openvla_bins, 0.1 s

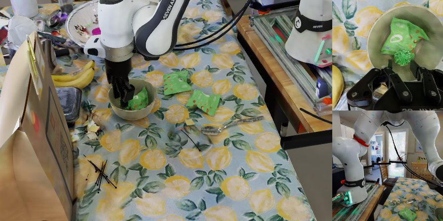R -134 -33 1384, -1 72 69, 53 59 -61, 44. Camera 998, 0 -72 -70

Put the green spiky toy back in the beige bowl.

130 118 120 128 128 128 128
